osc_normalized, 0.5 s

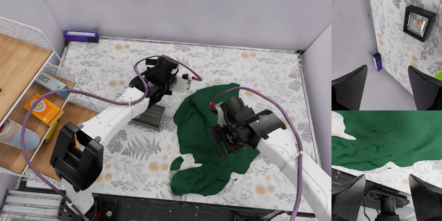R 237 -163 132, 13 7 -99, 50 -86 1, 70. L 497 130 160, 74 1 -68, -68 1 -74, 70. Camera 54 50 854, 39 2 -92, 8 -100 2

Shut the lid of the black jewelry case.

[0.000, 0.000, 0.000, 0.000, 0.000, 0.000, -0.51, 0.000, 0.000, 0.000, 0.000, 0.000, 0.000, -0.51]
